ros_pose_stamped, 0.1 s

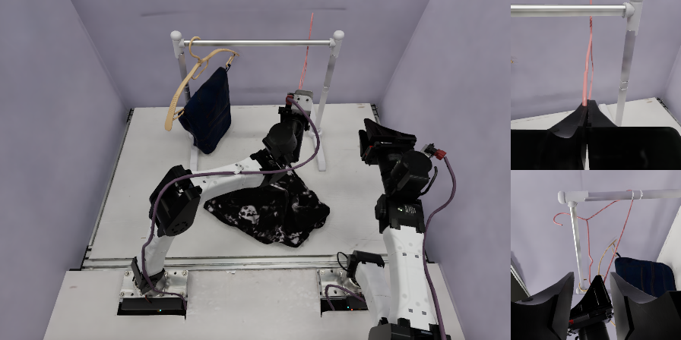R 310 -305 382, 100 -5 -2, -2 0 -100, 40. L 424 -138 375, 94 -21 25, -23 -97 2, 4. Camera -164 -16 933, 54 0 -84, -1 -100 -1
right_pose: {position: {x: 0.3105, y: -0.3049, z: 0.3821}, orientation: {x: -0.491, y: 0.519, z: -0.507, w: 0.483}}
right_gripper: {position: 0.0396}
left_pose: {position: {x: 0.4241, y: -0.1380, z: 0.3752}, orientation: {x: 0.607, y: -0.061, z: 0.786, w: 0.098}}
left_gripper: {position: 0.0037}

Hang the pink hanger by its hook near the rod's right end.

right_pose: {position: {x: 0.3105, y: -0.3049, z: 0.3822}, orientation: {x: -0.490, y: 0.520, z: -0.506, w: 0.484}}
right_gripper: {position: 0.0399}
left_pose: {position: {x: 0.4183, y: -0.1471, z: 0.3468}, orientation: {x: 0.591, y: -0.059, z: 0.800, w: 0.090}}
left_gripper: {position: 0.0000}
